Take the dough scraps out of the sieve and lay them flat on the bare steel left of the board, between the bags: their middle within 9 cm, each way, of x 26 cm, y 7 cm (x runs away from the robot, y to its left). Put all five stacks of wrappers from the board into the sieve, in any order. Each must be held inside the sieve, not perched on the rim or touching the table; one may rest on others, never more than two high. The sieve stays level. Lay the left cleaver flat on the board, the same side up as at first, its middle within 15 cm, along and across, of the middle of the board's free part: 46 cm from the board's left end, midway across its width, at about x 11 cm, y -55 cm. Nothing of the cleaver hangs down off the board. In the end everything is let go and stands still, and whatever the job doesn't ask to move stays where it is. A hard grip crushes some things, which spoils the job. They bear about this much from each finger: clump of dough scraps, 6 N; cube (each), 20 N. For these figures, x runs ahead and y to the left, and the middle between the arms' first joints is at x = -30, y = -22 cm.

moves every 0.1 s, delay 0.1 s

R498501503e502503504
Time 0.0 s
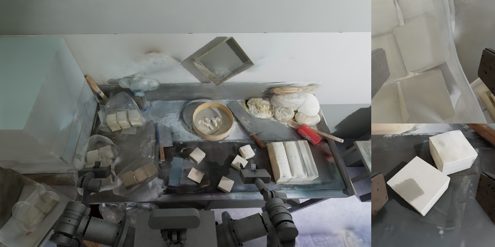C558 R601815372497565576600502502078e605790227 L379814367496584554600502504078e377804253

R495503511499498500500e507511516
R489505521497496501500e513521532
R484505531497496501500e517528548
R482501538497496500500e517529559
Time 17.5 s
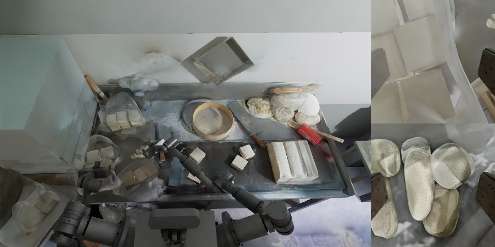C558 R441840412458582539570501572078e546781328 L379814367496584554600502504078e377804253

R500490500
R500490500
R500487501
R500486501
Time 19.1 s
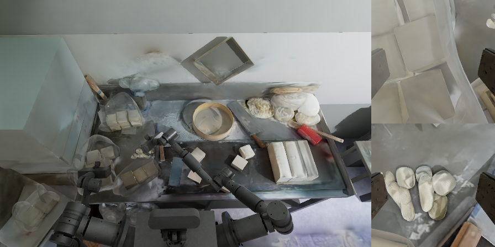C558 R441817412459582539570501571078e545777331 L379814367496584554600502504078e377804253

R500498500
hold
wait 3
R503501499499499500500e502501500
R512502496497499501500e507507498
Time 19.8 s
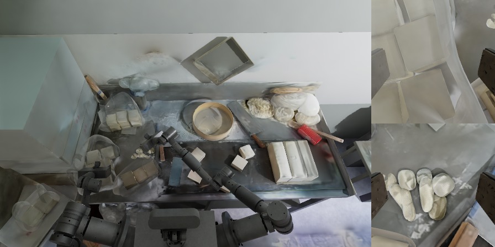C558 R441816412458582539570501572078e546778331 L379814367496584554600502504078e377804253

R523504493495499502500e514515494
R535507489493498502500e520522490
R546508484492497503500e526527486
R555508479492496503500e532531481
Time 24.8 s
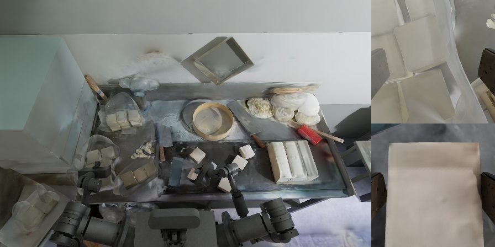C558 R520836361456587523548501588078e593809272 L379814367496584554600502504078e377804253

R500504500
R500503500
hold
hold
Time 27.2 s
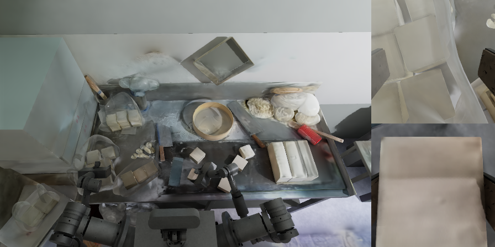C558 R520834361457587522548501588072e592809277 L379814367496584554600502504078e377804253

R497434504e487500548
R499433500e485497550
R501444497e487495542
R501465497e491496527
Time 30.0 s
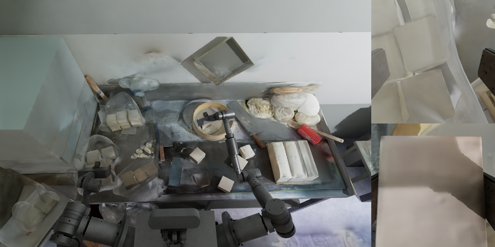C558 R539821461483588544593499536072e582782345 L379814367496584554600502504078e377804253

R510499536501508501500e495475521
R508499528501506501500e496479517
R506499522501504500500e497481514
R503500515500503500500e497486510
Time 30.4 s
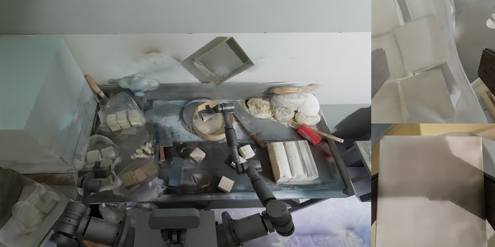C558 R543822473487587547596500527072e580774352 L379814367496584554600502504078e377804253

R501499509e498491506
R500499503e499497502
hold
hold
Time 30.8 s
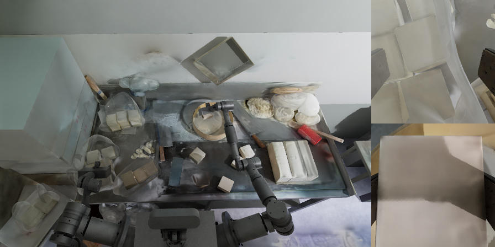C558 R543821476487587547597500526072e579771354 L379814367496584554600502504078e377804253

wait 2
R500516501e500502498
R500548501e500507495
R500553499e500507495
R501528497e500504497
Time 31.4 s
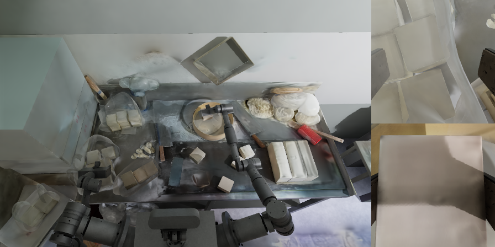C558 R544837476488588547597500525072e579772354 L379814367496584554600502504078e377804253

R500504500
hold
hold
hold
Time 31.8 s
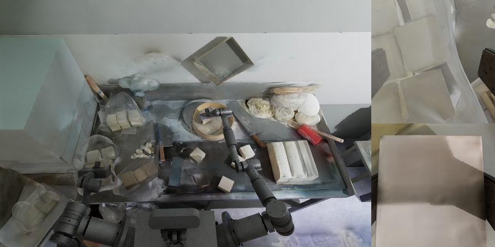C558 R543838476487587547597500526072e579773353 L379814367496584554600502504078e377804253

R500502500
R500503500
R500504500
R500504500
R500504500
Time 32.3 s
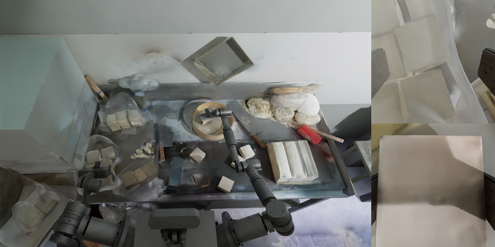C558 R543839476487587547597500526072e579773353 L379814367496584554600502504078e377804253

R500504500
R500504500
R500504500
R500504500
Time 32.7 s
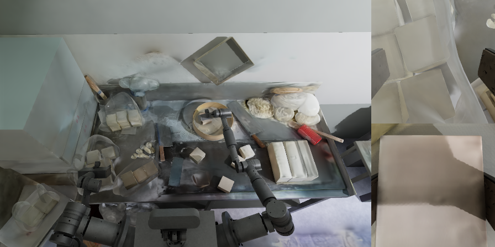C558 R543841476487587547597500526072e579773353 L379814367496584554600502504078e377804253

R500503500
R500502499
hold
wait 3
R500500500500500500514
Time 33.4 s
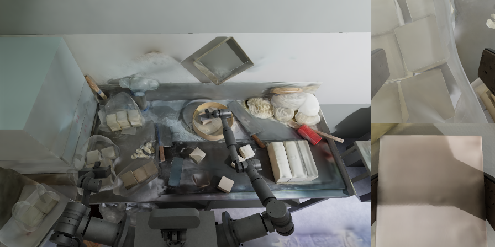C558 R543841476487587547597500526072e579773353 L379814367496584554600502504078e377804253

R500500500500500500506
hold
hold
hold
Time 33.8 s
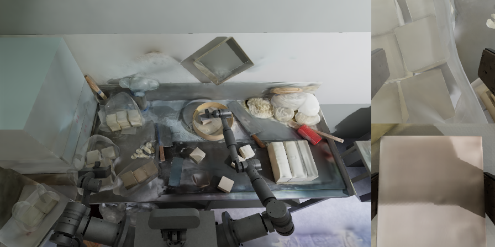C558 R543841476487587547597500526078e579772353 L379814367496584554600502504078e377804253

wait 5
R500488502e500497502
R500458505e500492506
R499427505e499485510
R499412502e500482512
R500420497e500483511
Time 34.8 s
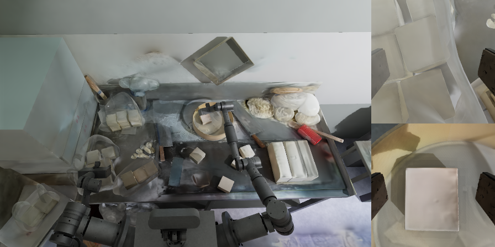C558 R543814477487587547597500526078e579768356 L379814367496584554600502504078e377804253

R500446496e500488507
R500479499e500495503
R501497500
hold
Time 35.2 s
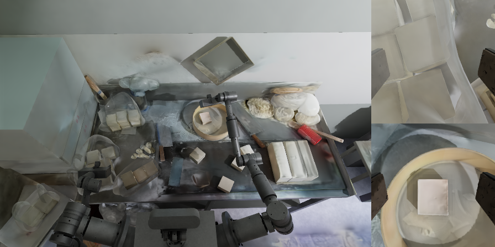C558 R543800477487586548597500526078e579765358 L379814367496584554600502504078e377804253

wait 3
R500502497e501503498
R502507491499499501500e503509495
R505515482497497501500e506516491
R508521472495494501500e509523486
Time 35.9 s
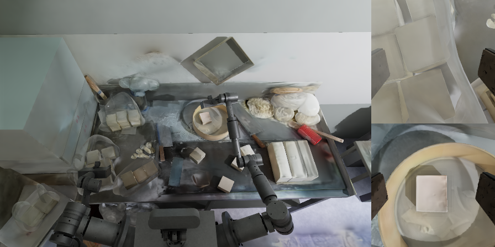C558 R544803473486587546596501528078e581769356 L379814367496584554600502504078e377804253

R510524462494492502500e511530480
R512528453494492503500e514535473
R513529444494490503500e516539467
R515528436494488503500e516539462
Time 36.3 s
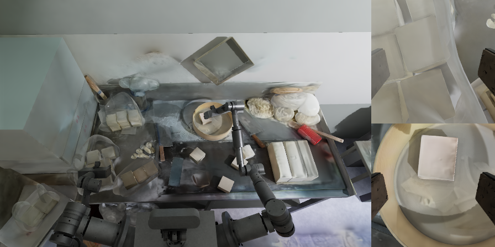C558 R549813454477590536591507541078e586782345 L379814367496584554600502504078e377804253

R517525429494487504500e517538456
R517522422494486504500e517536452
R518518417495486503500e516533448
R518512415496485503500e515530445
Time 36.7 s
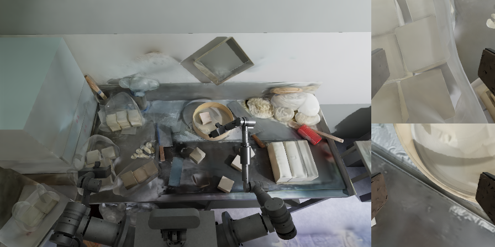C558 R556822421466591523580515558078e593797326 L379814367496584554600502504078e377804253

R516506414497485502500e514525444
R515504413498485502500e513521443
R514501416498485502500e510516445
R513497421499486501500e508511448
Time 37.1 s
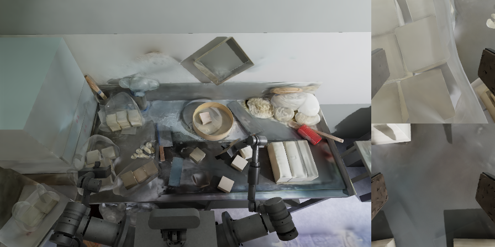C558 R563823384459591511563520575078e599806303 L379814367496584554600502504078e377804253

R510495429499487500500e506507454
R508495438499489500500e504504460
R506496449499491500500e503502467
R504496464499494500500e502501477
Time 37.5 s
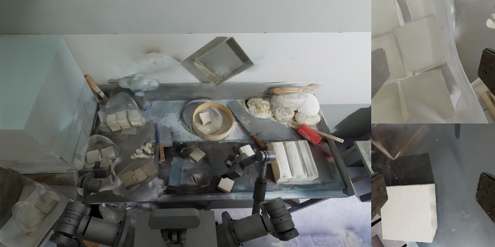C558 R567821357458591502549521585078e601809287 L379814367496584554600502504078e377804253

R503498480500497500500e501500486
R501499492e500500495
hold
hold
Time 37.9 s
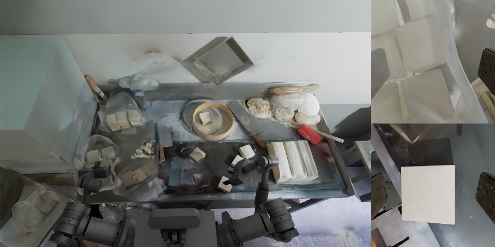C558 R568820352458591501547521586078e601809281 L379814367496584554600502504078e377804253

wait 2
R499505498
R499511496
R500513495
R500513494
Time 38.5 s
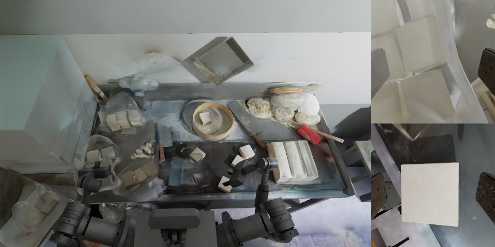C558 R568823350458591501547521586078e601809278 L379814367496584554600502504078e377804253

R500512494
R500509496
R500509498
R500509500
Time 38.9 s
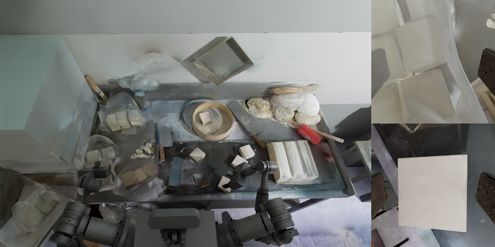C558 R567827349458591501547521586078e601808273 L379814367496584554600502504078e377804253

R500505500
R499503499
R499504499
R499503497
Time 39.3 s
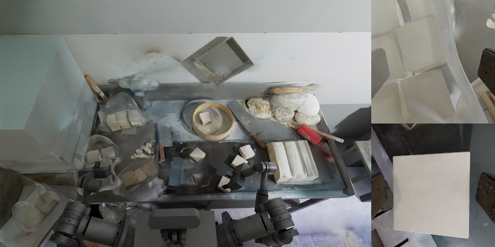C558 R567830348458591501547521586078e601808271 L379814367496584554600502504078e377804253

R498501496
R498501496
R498501497501500499500
R499502498505500497500
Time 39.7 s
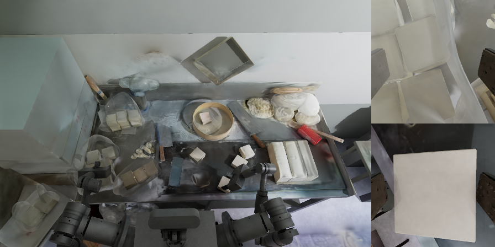C558 R567830348458591502547520586078e600808267 L379814367496584554600502504078e377804253

R499503498508500496500
R500504498508500495500
R500504498507500495500
R500503499504500498500
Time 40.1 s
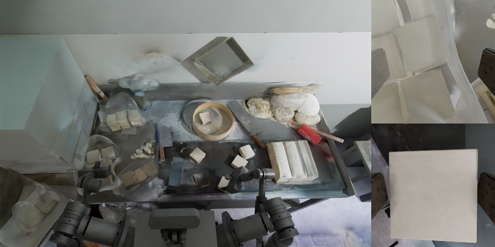C558 R566832347464593513548506588078e600806260 L379814367496584554600502504078e377804253

R500503499502500499500
R500504499502500499500
R500504499502500499500
R500503500502500498500
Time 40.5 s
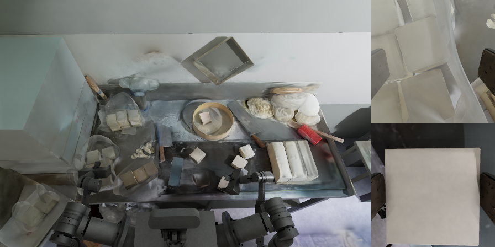C558 R566833347465592516548503588078e600805255 L379814367496584554600502504078e377804253

R500504500
R500504500
R500504500
R500504500
